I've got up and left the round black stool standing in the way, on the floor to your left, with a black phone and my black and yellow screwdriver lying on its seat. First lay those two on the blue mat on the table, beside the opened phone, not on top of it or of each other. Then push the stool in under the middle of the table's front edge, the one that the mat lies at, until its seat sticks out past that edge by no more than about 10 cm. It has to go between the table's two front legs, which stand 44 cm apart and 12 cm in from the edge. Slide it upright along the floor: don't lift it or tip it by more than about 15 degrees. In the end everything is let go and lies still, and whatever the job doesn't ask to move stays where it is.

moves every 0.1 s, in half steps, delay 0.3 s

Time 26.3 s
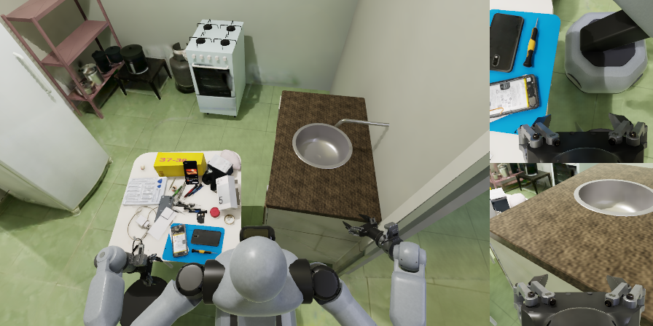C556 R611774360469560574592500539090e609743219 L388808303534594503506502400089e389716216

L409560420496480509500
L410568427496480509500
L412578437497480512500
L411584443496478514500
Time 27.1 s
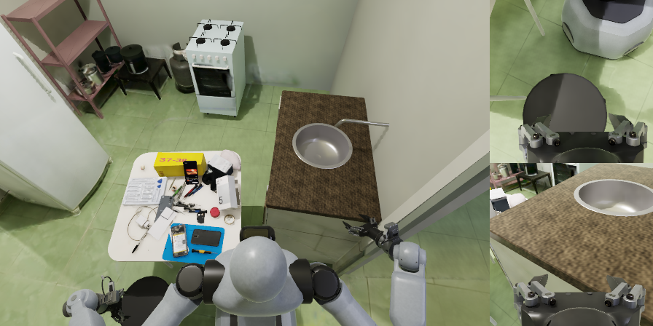C556 R611774360469560574592500539090e609743219 L350833271518598506532500405089e396721210

L425606471498478514500
L426606469496480514500e473562536
L426608469494480515500e472564542
L429610468494480515500
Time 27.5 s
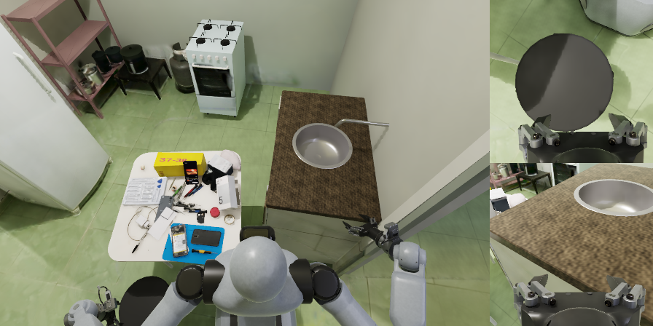C556 R611774360469560574592500539090e609743219 L333854264505600506546503411089e393733214

L433612468496482514500
L435614469495484515500
L449602473494488513500
L463592479496490509500
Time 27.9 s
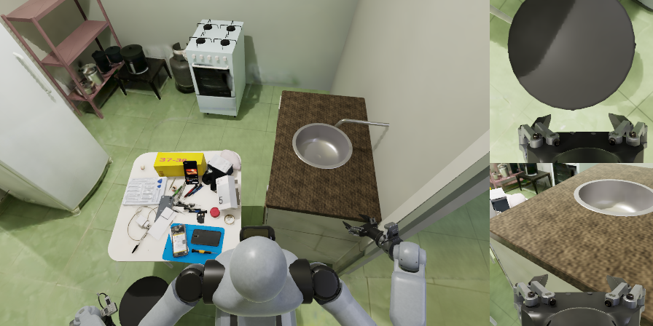C556 R611774360469560574592500539090e609743219 L317876259494600503557506418089e388747222

L474570484497494507500
L488552488498496505500
L495526496
L501510498
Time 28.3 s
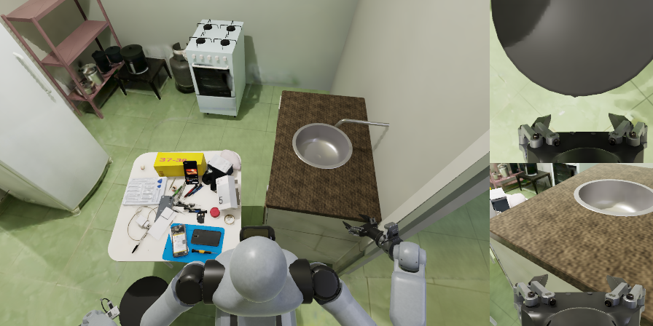C556 R611774360469560574592500539090e609743219 L307896254484599499562509422089e386762234

hold
hold
L503502503
L503502503
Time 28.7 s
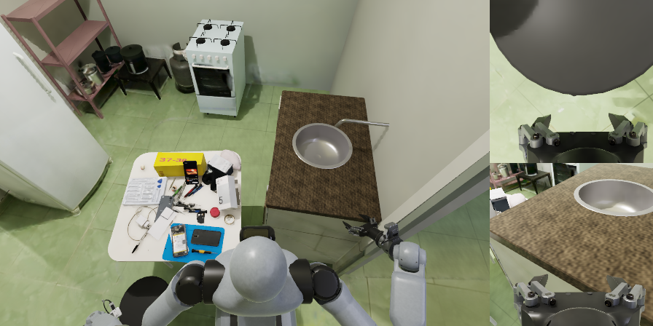C556 R611774360469560574592500539090e609743219 L306901252482598498563510423089e386767238

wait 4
L502518501
L502534501
L501542498
L501544498
L508538501
L515530505
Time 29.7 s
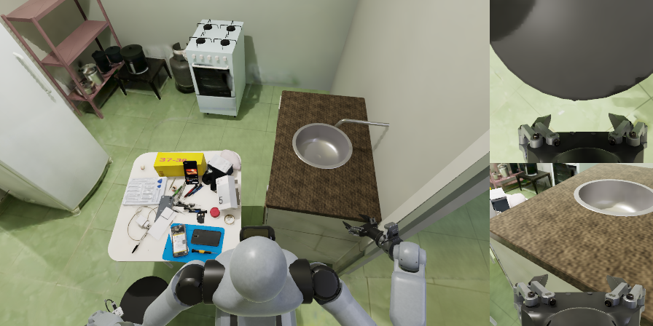C556 R611774360469560574592500539090e609743219 L306905253483598498562510422089e386770242

L517516505501500498500
L516506509
L517500512
L520500513501500498500
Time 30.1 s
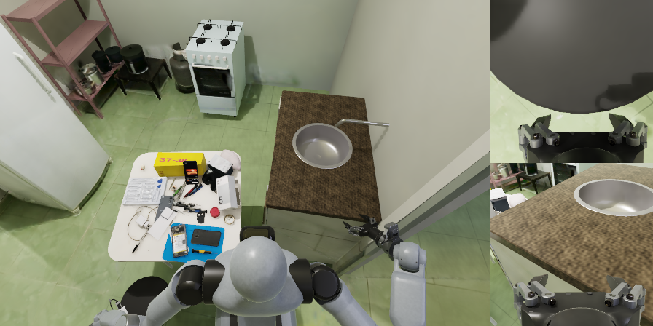C556 R611774360469560574592500539090e609743219 L308912255483599498563510423089e387775248

L528502521
L534504526504500495500
L543506530507500494500
L548506534507502494500
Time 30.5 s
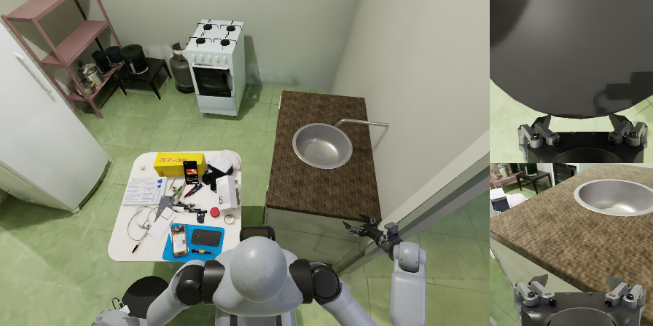C556 R611774360469560574592500539090e609743219 L311912255483598497563509423090e388774245

L550504535505502493500
L552504536505502493500
L549504533504502495500
L549504533
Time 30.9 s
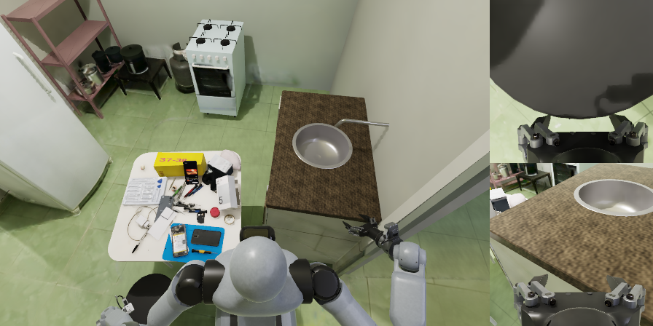C556 R611774360469560574592500539090e609743219 L317912260485599499563509423090e391773240

L551504533
L553504534504500495500
L552504536504500495500
L550502535
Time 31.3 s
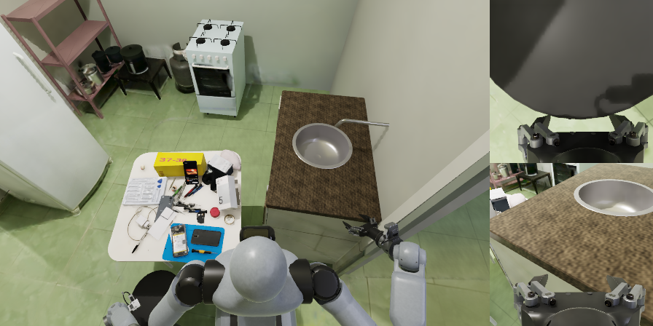C556 R611774360469560574592500539090e609743219 L325913264486599500563509423090e393773236

L550502535
L550502535504502495500
L553504534502502495500
L553504532
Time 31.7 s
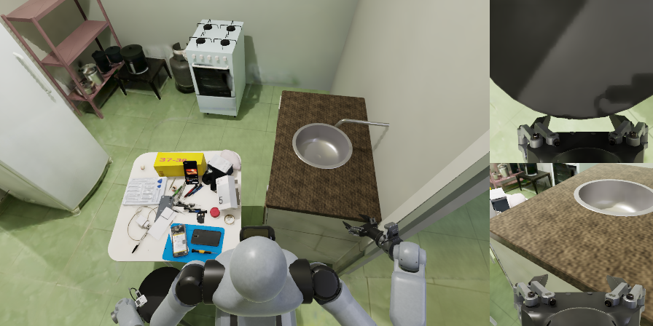C556 R611774360469560574592500539090e609743219 L333913269487599500563509423090e396773233

L553504532
L553504532
L539504521
L535504520
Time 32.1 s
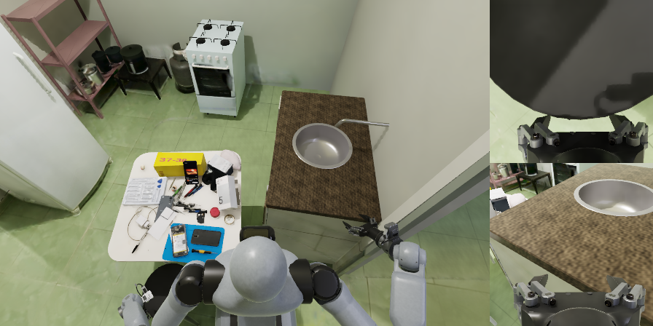C556 R611774360469560574592500539090e609743219 L341913275488599501564508423090e399774231

L534502517
L535502520
L531504518
L527504514
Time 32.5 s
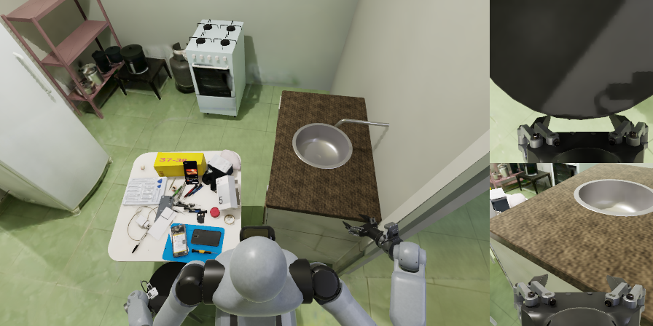C556 R611774360469560574592500539090e609743219 L346913278488599501563508423090e400775230

L526504511502502496500
L525504513e497498501
L525502513
L526502511
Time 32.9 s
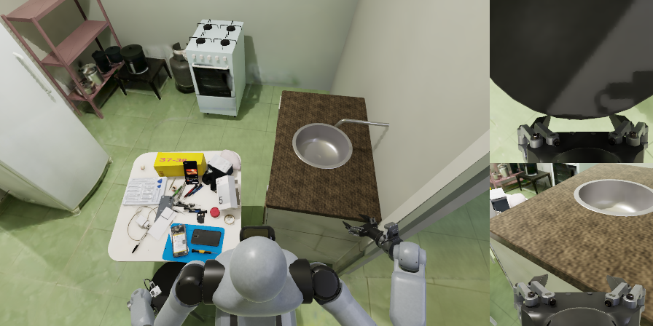C556 R611774360469560574592500539090e609743219 L349913280488599501563509423090e401775230

L524502511
L520502509
L516502507
L515502505
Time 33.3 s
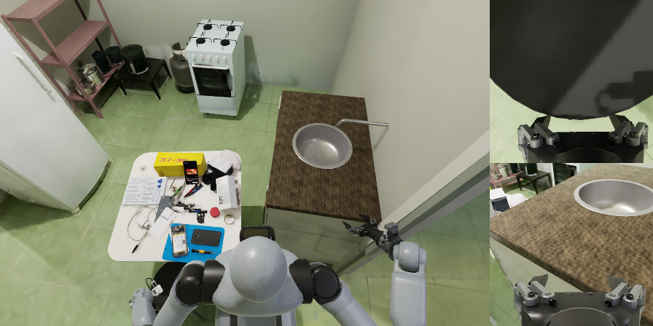C556 R611774360469560574592500539090e609743219 L351913282488599501563508423090e401775230

L514504504
L514504504
L514502504
L514502504
L514504504
L514504504
L500498489500498496500
L488494477498496495500
L484490451496484498500
L480484432496472500500
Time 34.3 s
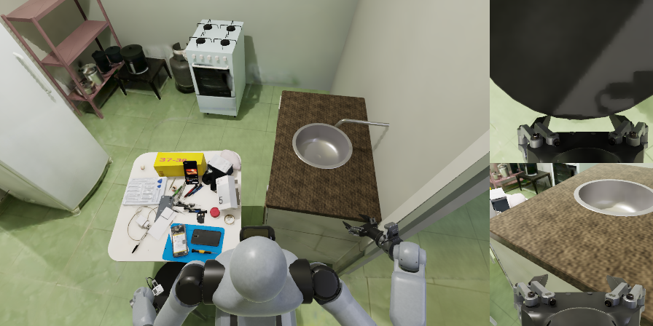C556 R611774360469560574592500539090e609743219 L352913282489599502563508423090e401775230

L509488434495466498500
L529490449496464498500
L547496464499464497500
L548496465499464497500
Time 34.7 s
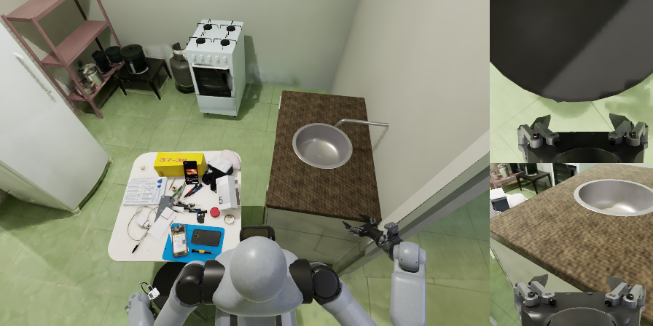C556 R611774360469560574592500539090e609743219 L351912273491600498573505432090e403773227

L553498473499464497500
L555500479499462497500
L557504484499462497500
L558506488500464500500
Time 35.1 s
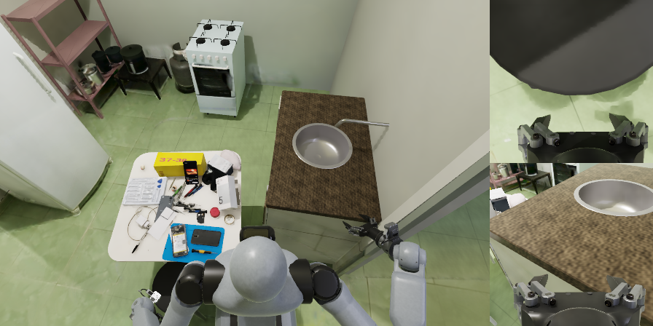C556 R611774360469560574592500539090e609743219 L360911265494600494589502454090e412774222

L548504510500470500500
L536504527501476498500
L516502538504488500500
L508502532
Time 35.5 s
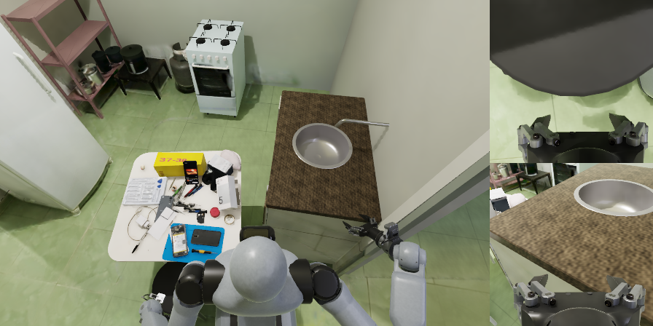C556 R611774360469560574592500539090e609743219 L373912261497600491598501479090e422777219

L502500525
L502500525
L500500524
L501500527503500499500
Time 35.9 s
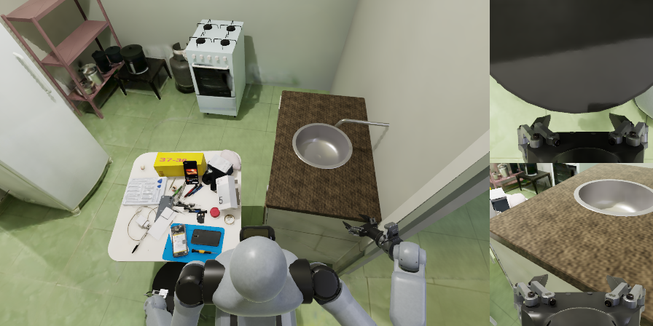C556 R611774360469560574592500539090e609743219 L377913267499600493599500486090e426780221

L505500539
L508502547505502498500
L509502559507502499500
L510502561507502499500
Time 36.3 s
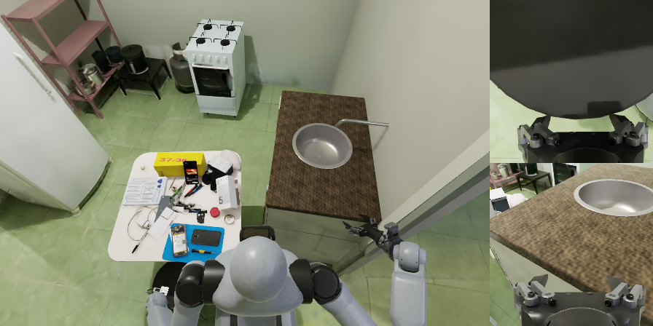C556 R611774360469560574592500539090e609743219 L377913269498600492599501487090e425782222

L510502561507502499500
L509500563507502499500
L510500561507502499500
L508500561507502499500e510522522
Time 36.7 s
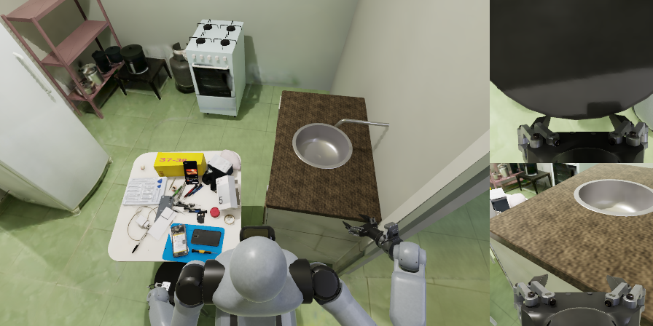C556 R611774360469560574592500539090e609743219 L378914276499600494599500487090e425784225

L508498561509500500500e513522521
L510498561512498499500
L508498561512500499500
L508498561512502499500
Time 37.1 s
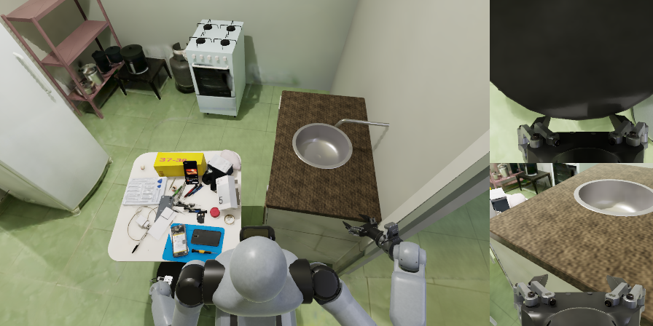C556 R611774360469560574592500539090e609743219 L380915285499600496599500486090e425787229

L510498561513502499500
L512498558512500499500
L511496540508500497500
L507496538510500498500
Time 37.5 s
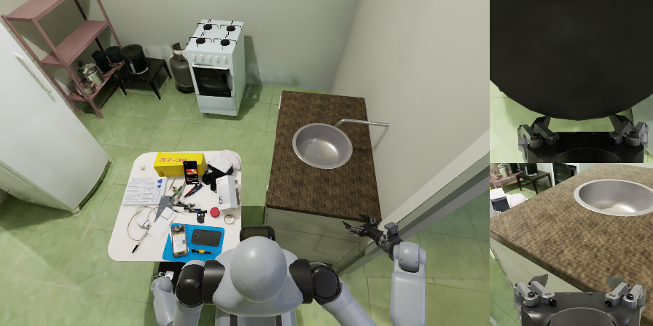C556 R611774360469560574592500539090e609743219 L381915294499600502599501486090e427790231

L506498536509500500500
L507498538509500500500
L506496536507502499500
L504496530507502499500
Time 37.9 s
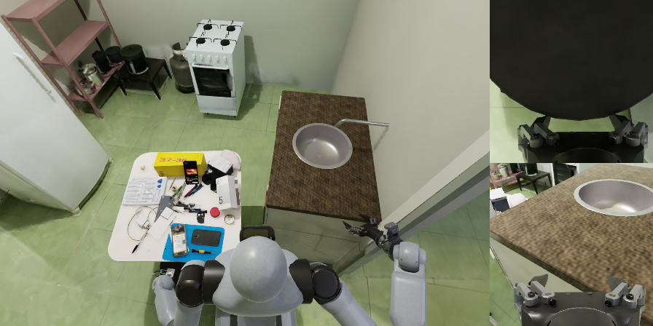C556 R611774360469560574592500539090e609743219 L383915300500600506599501487090e428791233

L505496528505500498500
L505496528505500498500
L505498528507500499500
L505498524507500499500
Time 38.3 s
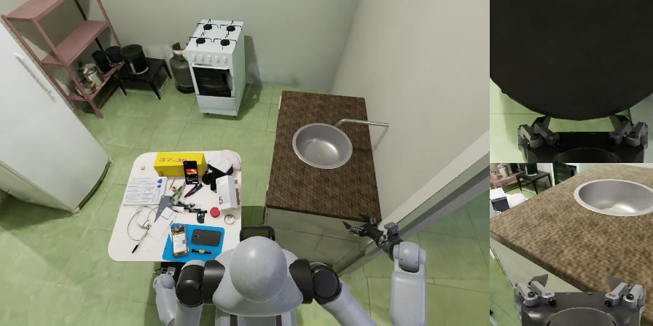C556 R611774360469560574592500539090e609743219 L383915303500600509599501487090e428792234

L506498522
L503496519
L502496516
L502498514
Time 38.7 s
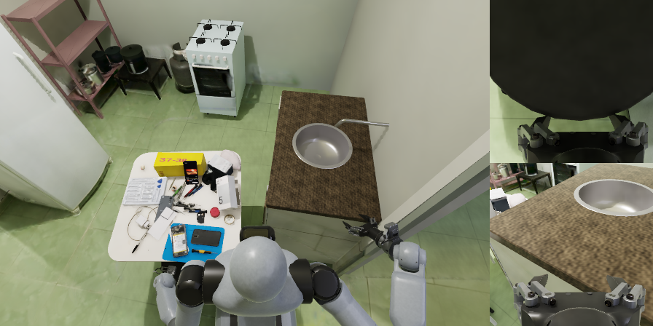C556 R611774360469560574592500539090e609743219 L384915306501599511599501487090e429793235

L501498513
L501498513
L501496512
L501496512
L501496513
L500498496
L496498479
L493494456
L490492434496498500500
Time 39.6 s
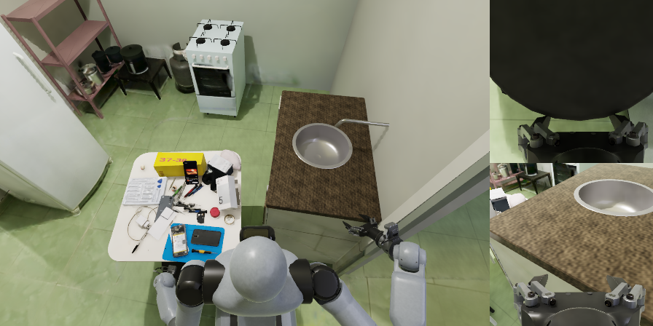C556 R611774360469560574592500539090e609743219 L384915307501599512599501487090e429793234

L488466429
L489440436
L486428437
L487426440e493436436
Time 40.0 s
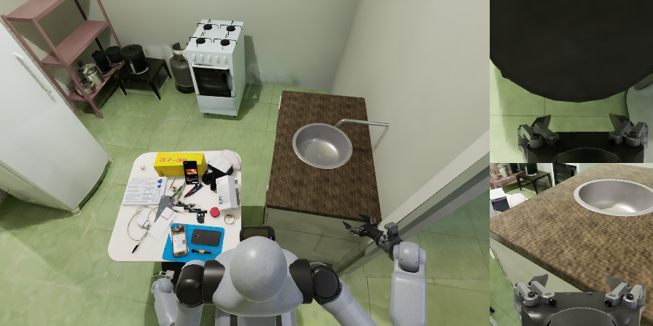C556 R611774360469560574592500539090e609743219 L383914301501599513599500487090e430790231

L489440451e490444448
L487454459
L492476479
L495492487
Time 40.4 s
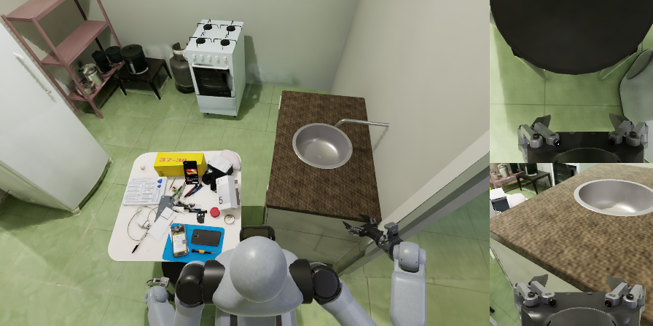C556 R611774360469560574592500539090e609743219 L383901290503599513599499487090e430780219

L497498492
L497498492
L498500490
L498500490
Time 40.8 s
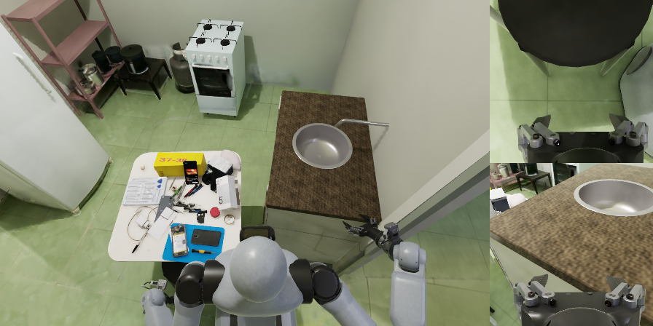C556 R611774360469560574592500539090e609743219 L381895286501599513599500487090e430776215

L498500495
L497500497
hold
hold
hold
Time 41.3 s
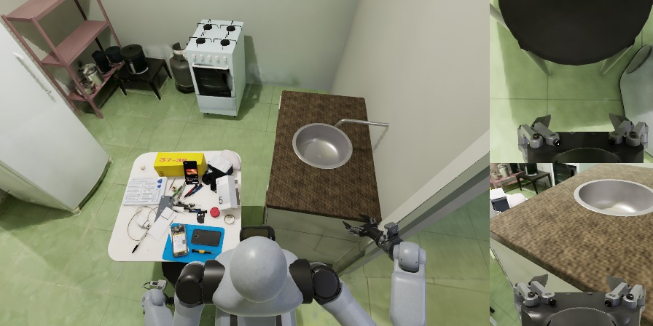C556 R611774360469560574592500539090e609743219 L381895285501599512599500487090e430775215

hold
hold
hold
hold
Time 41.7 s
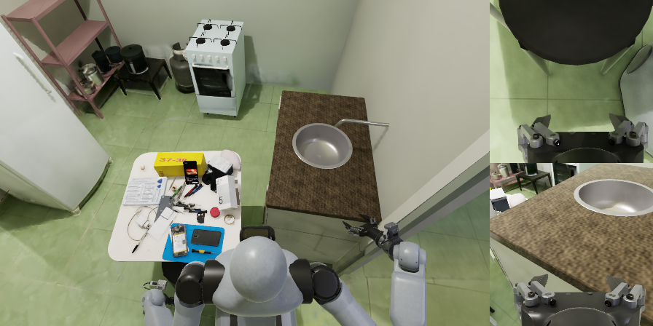C556 R611774360469560574592500539090e609743219 L381895285501599512599500487090e430775215

hold
hold
hold
hold
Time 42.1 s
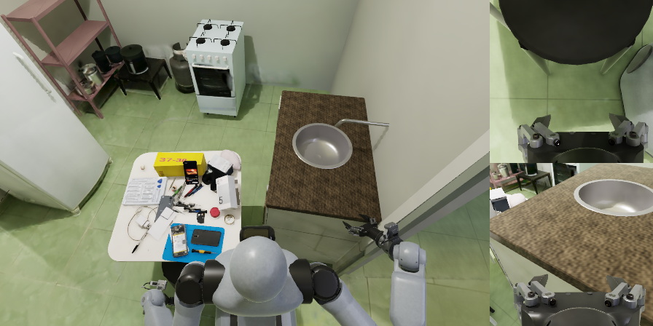C556 R611774360469560574592500539090e609743219 L381895285501599512599500487090e430775215

hold
hold
hold
hold
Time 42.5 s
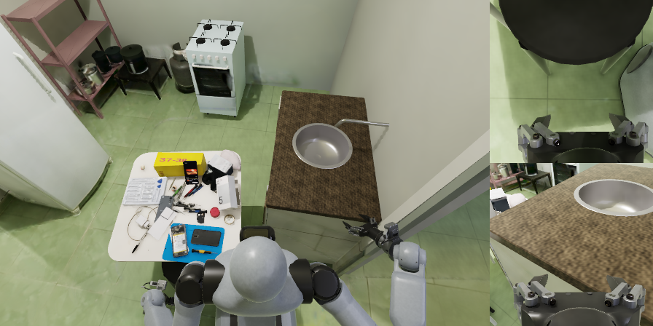C556 R611774360469560574592500539090e609743219 L381895285501599512599500487090e430775215

done
